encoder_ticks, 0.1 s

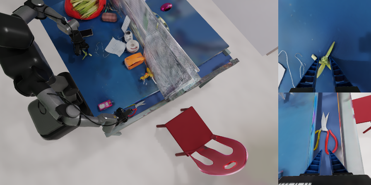R joints -20 -80 51 -50 29 -39 30, 348 -575 44, 49 16 -86, -2 -98 -20, 22. L joints -60 52 -66 -106 -102 -64 -29, 322 74 90, -5 -34 -94, -84 52 -14, 32. Camera 333 -798 1320, 15 24 -96, 84 -54 0
1823,1139,2625,1484,2380,1607,2392,22,1371,2644,1293,844,893,1321,1716,32

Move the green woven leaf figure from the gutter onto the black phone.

1823,1139,2625,1484,2380,1607,2392,21,1373,2640,1290,849,890,1323,1716,32
